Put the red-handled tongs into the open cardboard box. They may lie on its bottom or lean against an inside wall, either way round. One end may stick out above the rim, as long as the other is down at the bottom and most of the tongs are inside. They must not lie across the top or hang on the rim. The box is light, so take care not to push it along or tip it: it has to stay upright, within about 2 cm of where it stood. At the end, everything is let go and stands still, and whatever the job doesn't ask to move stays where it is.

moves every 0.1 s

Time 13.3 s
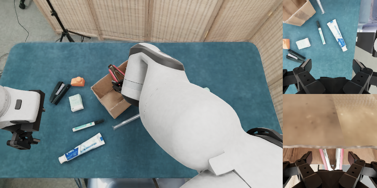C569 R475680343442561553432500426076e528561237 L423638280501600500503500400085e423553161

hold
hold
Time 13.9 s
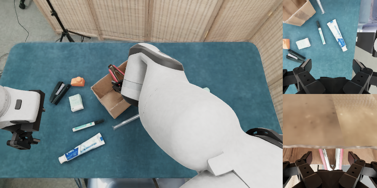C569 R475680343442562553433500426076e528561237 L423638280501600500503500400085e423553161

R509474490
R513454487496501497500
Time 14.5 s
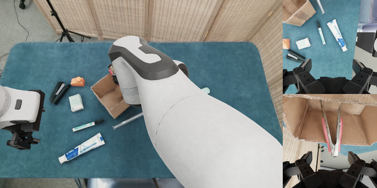C569 R479661342446570547435500424076e533554226 L423638280501600500503500400085e423553161

R509457484494504495500
R508476486496504496500
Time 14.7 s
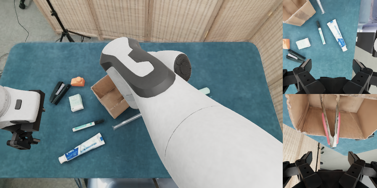C569 R479654341447572545435500424076e535551221 L423638280501600500503500400085e423553161

R507489489498504498500
R506496491499504499500
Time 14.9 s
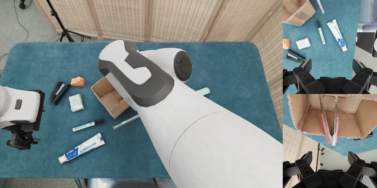C569 R479653340448573544435500424076e536551220 L423638280501600500503500400085e423553161

R505498494500503499500
R505496495500503499500
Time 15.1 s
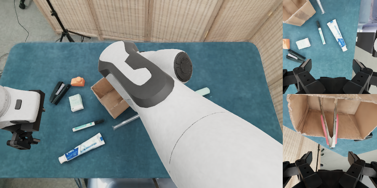C569 R480654339449574544434499425076e536551220 L423638280501600500503500400085e423553161

R504494496500503499500
R503494496
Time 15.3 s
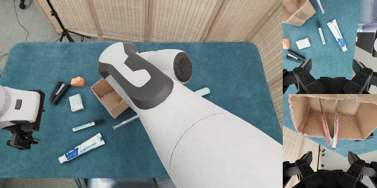C569 R480653339450574544433500425076e536551219 L423638280501600500503500400085e423553161

R501494496
R501496497
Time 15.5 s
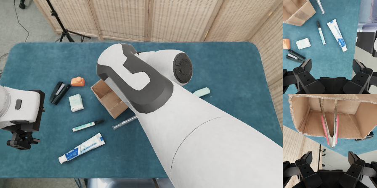C569 R480652338450574545433500426076e536550218 L423638280501600500503500400085e423553161

hold
hold
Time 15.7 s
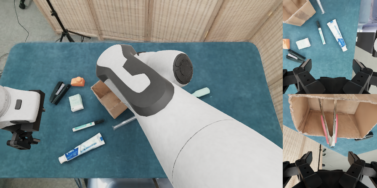C569 R480652338450574545433500426076e536550217 L423638280501600500503500400085e423553161

R501502501
R501502502
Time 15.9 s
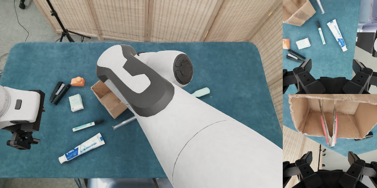C569 R481652338450574545433500426076e537550217 L423638280501600500503500400085e423553161

R500502502
R500501503
R500501503
R500501503
R500501502
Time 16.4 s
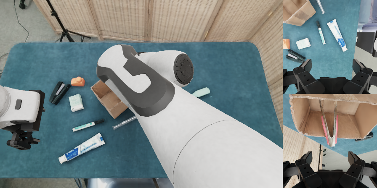C569 R481652338450574545432500426076e537550217 L423638280501600500503500400085e423553161

R499501502
R498501502
R498501502
R499501502
R499501502
R499501502
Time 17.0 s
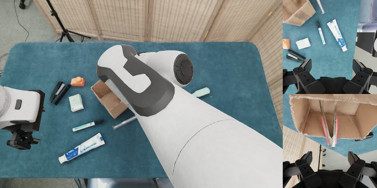C569 R481652338451574545433500426076e537550218 L423638280501600500503500400085e423553161

R499500502
R499500502
